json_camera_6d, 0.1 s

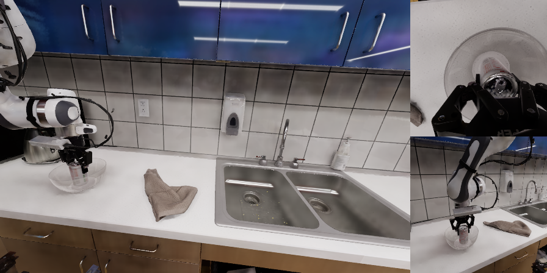R -564 151 649, -6 96 29, -99 -10 13, 58. Camera 461, 6 -95 -31
{"arm": {"position": [-0.564, 0.151, 0.649], "rotation": [-0.153, 0.279, -0.948, -0.987, -0.098, 0.130], "gripper": 0.058}}

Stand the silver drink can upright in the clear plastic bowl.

{"arm": {"position": [-0.569, 0.159, 0.664], "rotation": [-0.151, 0.298, -0.943, -0.987, -0.099, 0.127], "gripper": 0.018}}
